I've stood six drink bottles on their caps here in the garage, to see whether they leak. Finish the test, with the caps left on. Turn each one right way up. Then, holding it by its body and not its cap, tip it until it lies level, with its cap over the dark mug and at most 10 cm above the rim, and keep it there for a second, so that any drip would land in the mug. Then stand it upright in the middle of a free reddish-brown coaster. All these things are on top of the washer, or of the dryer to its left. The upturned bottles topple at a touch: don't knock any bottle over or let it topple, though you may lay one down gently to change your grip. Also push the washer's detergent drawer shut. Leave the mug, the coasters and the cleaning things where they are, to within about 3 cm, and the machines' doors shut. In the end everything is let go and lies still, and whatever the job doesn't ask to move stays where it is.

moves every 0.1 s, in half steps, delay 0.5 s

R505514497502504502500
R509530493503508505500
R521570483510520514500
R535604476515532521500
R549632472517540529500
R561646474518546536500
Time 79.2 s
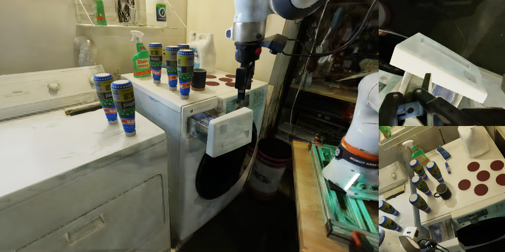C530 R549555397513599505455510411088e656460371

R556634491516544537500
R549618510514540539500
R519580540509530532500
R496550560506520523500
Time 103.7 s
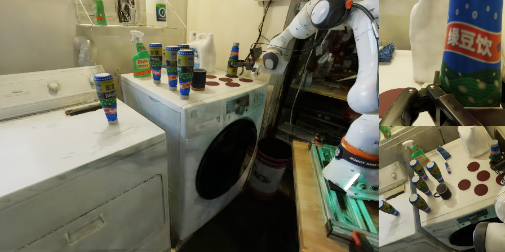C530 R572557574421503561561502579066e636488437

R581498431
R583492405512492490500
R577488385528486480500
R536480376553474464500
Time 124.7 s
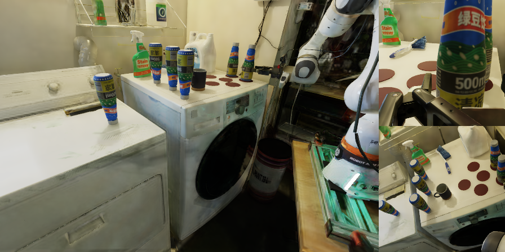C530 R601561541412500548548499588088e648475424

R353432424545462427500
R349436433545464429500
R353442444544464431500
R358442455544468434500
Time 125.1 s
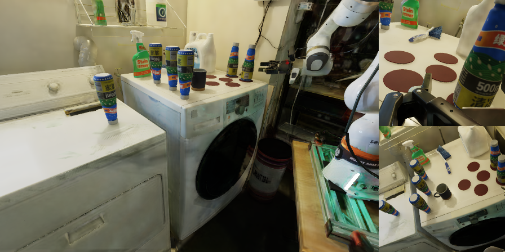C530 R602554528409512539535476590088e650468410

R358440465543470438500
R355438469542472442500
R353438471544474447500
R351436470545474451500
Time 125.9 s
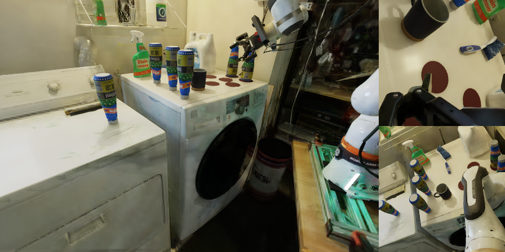C530 R554537504421559520470436571088e644461386

R347446469552476470500
R349448468551476476500
R352448464552476479500
R353450460552474483500
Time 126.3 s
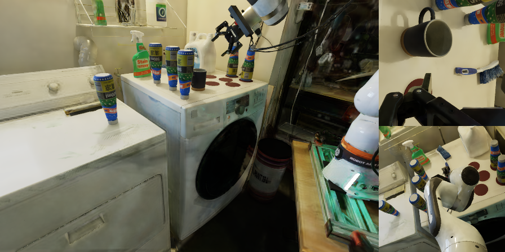C530 R532529494434572523443433547088e641461384

R355450457553474485500
R354456452553474487500
R355462449555474487500
R354476440555474489500
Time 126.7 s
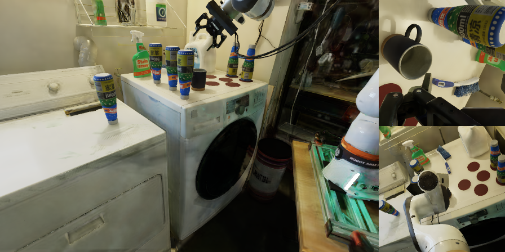C530 R511523483444576533426436519088e636462386

R355486436557476489500
R361504433556480491500
R364518432556484493500
R370542431555486497500
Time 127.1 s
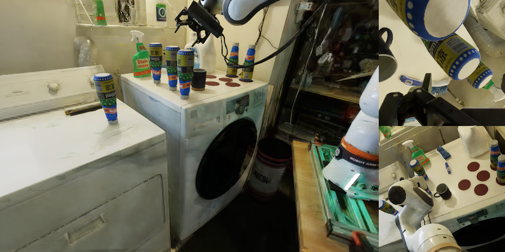C530 R492518471446571545418444489088e630464389

R374560430555486501500
R380578431554486505500
R384590431553486509500
R386598430553486511500
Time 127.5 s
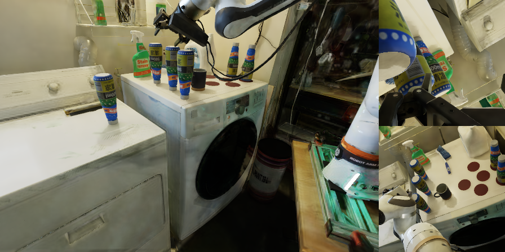C530 R473519456444561556417458462088e622467392

R389602428555484513500
R389606428554482515500
R389610428556482518500
R397600440550482519500
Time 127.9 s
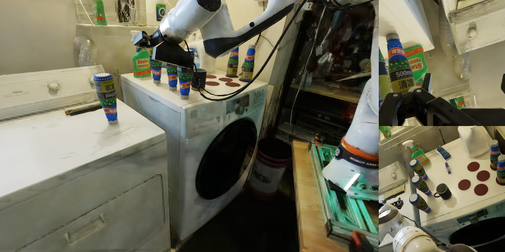C530 R458530440440546565421474445088e610473393

R405590449545484520500
R420562468536486516500
R434538481528490515500
R450510495516494513500
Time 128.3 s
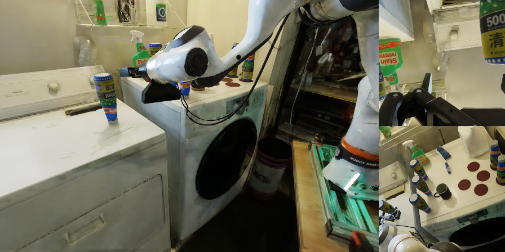C530 R446548425433526569426489433088e596483390

R461492503510496512500
R468484507507496509500
R474482508507496509500
R476486508505496507500
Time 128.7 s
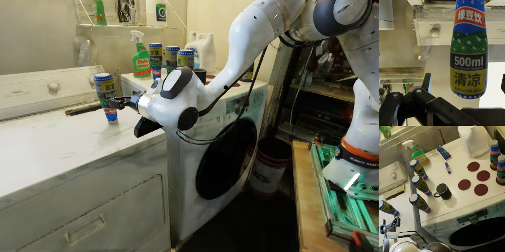C530 R437564416427508568432500427088e585496387

R479490506505496507500
R481494505503496507500
R486498502
R492502501
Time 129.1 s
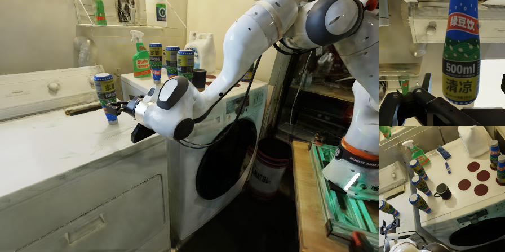C530 R434566415426504568432501426088e582500386

R496502499
hold
hold
hold
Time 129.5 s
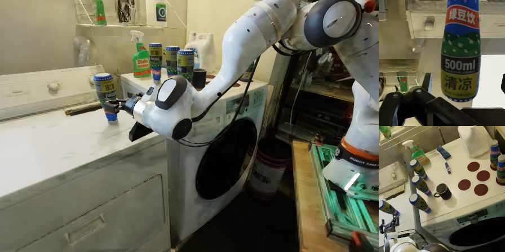C530 R432564416425501567433501425088e581501385

hold
hold
R482510519
R463522536
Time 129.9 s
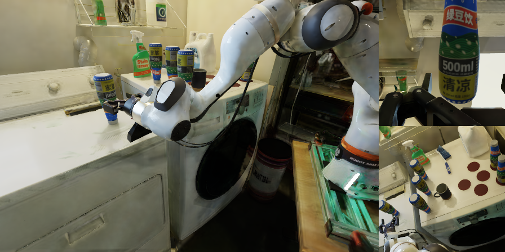C530 R431564415425500566434500425088e580503385

R439528557
R425536570
R421532572
R421526568
R434518554
R446510541
R463506528
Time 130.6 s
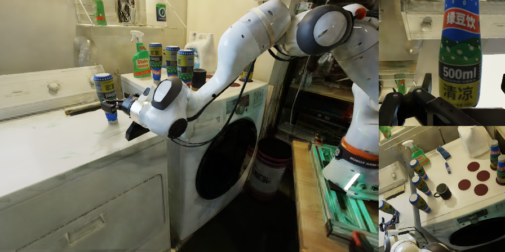C530 R427566419424500565435500424088e578507386

R477504518
R487504514
R494502511
R497502508503504496460
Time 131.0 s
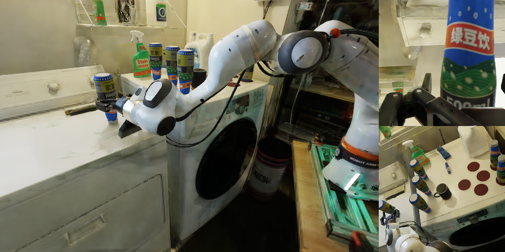C530 R418569428424500565435499424088e574519389

R499502506501504496460
R501504504501504496460
R503506505499504496460
R505490507498504498460
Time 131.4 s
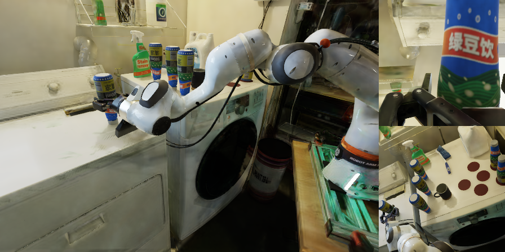C530 R415569430424499565435499424088e572526390

R507474507498504498460
R510434510505504493460
R516396511513504486490
R533362520530506465490
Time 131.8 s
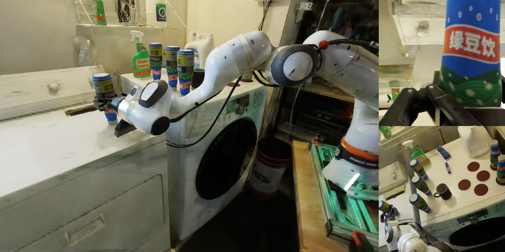C530 R414569430424499565435501424067e572527390

R552344529546508445490
R574352539561510427490
R593366547569510417490
R609388553575510409490
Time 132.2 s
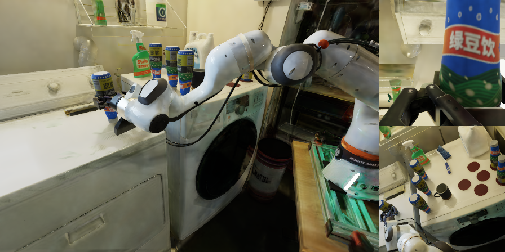C530 R414566431425500567433504425067e573525390

R618402557575510405490
R626412560576508403490
R631418561576508401490
R637420562576506401490
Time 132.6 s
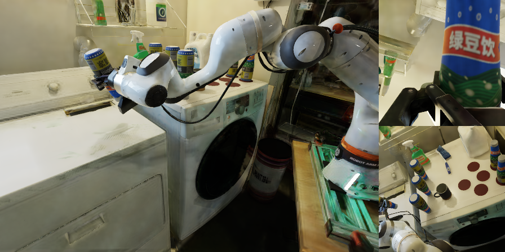C530 R416544434429501570435537434067e576514391

R641422563574506401490
R646426562574506401490
R648428562572506403490
R652432561572506403490
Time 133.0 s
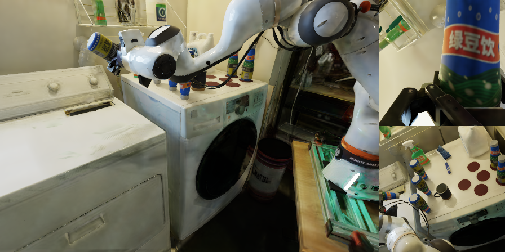C530 R426528442433504574461583461067e584498391

R654434561572506403490
R658440560570506400490
R660444560570504402490
R662448559570504402490
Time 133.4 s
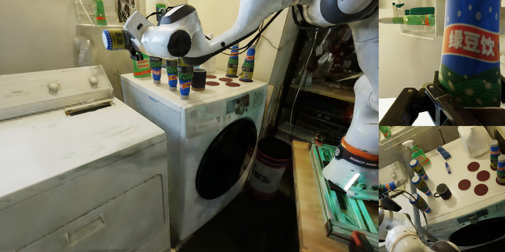C530 R440516450437504578507600500067e594485390

R664450559569504404490
R652456551564504414490
R639464542558504423490
R613478530542502442490
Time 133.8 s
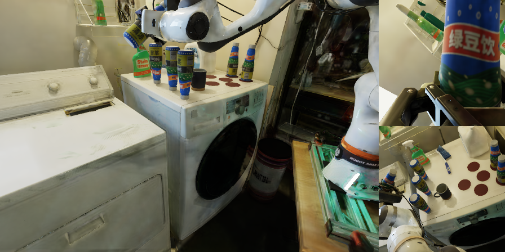C530 R455506460441503581553577536067e606475389

R590488520530502458490
R567496510516502476490
R550500505508500489490
R540502503
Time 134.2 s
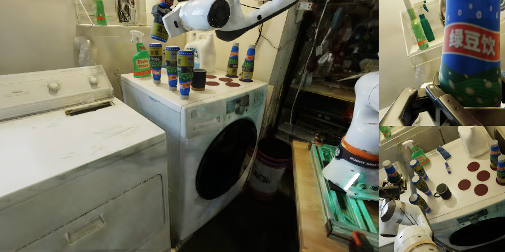C530 R473497469444501583580527554067e618468388

R536504504
R536502504
R536500504
R532500503
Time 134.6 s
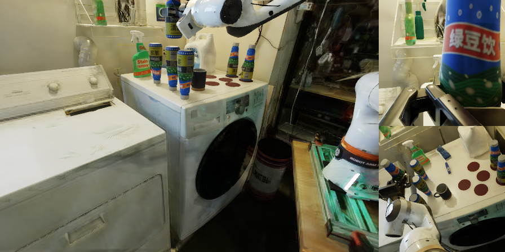C530 R481495472445500583583500555067e625465387

R524500500
R513502498
R502502498
R496504497
